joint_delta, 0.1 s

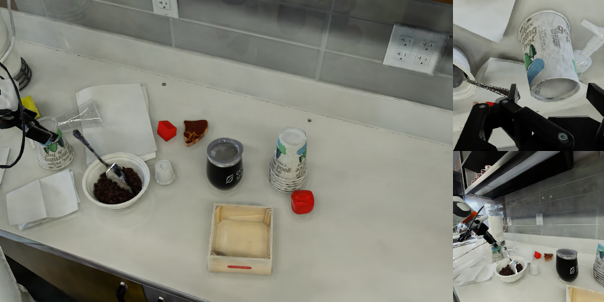R joints -26 -29 75 -157 -5 164 70, 381 273 113, 53 -13 -84, 26 96 2, 89. Camera -89 -502 999, 54 32 -78, 50 -86 0

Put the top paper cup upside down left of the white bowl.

R653462353514538391446500
